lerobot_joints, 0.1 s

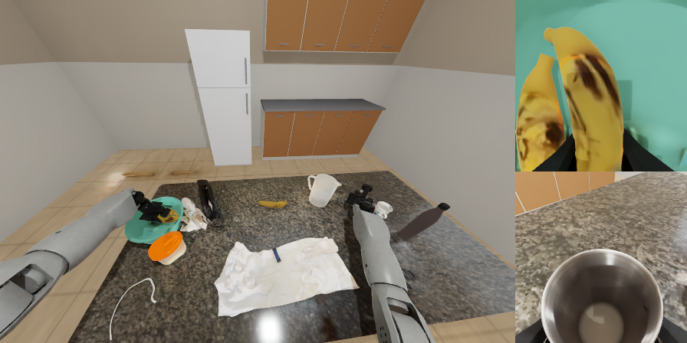R joints -15 -14 -16 72 -16 -28 -16, 704 -575 65, 73 -49 -47, -55 -83 0, 64. L joints 42 59 -56 -57 -14 -21 63, 617 565 25, 11 -17 -98, -96 22 -15, 33. Torso joints -275. Base. Camera 154 59 743, 77 -3 -64, -3 -100 1
{"right_j1.pos": -14.7, "right_j2.pos": -14.0, "right_j3.pos": -16.1, "right_j4.pos": 72.5, "right_j5.pos": -16.4, "right_j6.pos": -28.0, "right_j7.pos": -16.1, "right_grip.pos": 71, "left_j1.pos": 42.4, "left_j2.pos": 58.5, "left_j3.pos": -55.9, "left_j4.pos": -57.1, "left_j5.pos": -14.2, "left_j6.pos": -21.4, "left_j7.pos": 63.5, "left_grip.pos": 36, "t1.pos": -275.0, "forward.pos": 0.0, "left.pos": 0.0, "turn_left.pos": 0.0}

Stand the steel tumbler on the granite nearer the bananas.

{"right_j1.pos": -14.5, "right_j2.pos": -14.0, "right_j3.pos": -16.1, "right_j4.pos": 73.2, "right_j5.pos": -16.4, "right_j6.pos": -28.0, "right_j7.pos": -16.0, "right_grip.pos": 67, "left_j1.pos": 42.5, "left_j2.pos": 58.9, "left_j3.pos": -55.8, "left_j4.pos": -57.7, "left_j5.pos": -14.0, "left_j6.pos": -21.2, "left_j7.pos": 63.7, "left_grip.pos": 33, "t1.pos": -275.0, "forward.pos": 0.0, "left.pos": -0.1, "turn_left.pos": 0.0}
